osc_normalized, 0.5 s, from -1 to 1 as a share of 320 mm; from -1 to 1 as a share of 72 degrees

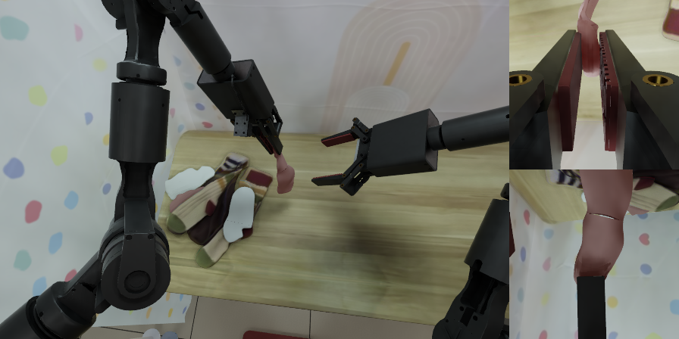R 542 -17 238, 12 73 -67, -98 17 2, 85. L 566 79 253, -4 -31 -95, 17 94 -31, 9. Camera 246 18 807, 42 15 -89, 12 -99 -11

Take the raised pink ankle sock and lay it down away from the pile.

[0.040, 0.219, -0.057, 0.030, 0.173, 0.004, -0.69, 0.000, 0.000, 0.000, 0.000, 0.000, 0.000, 1.00]
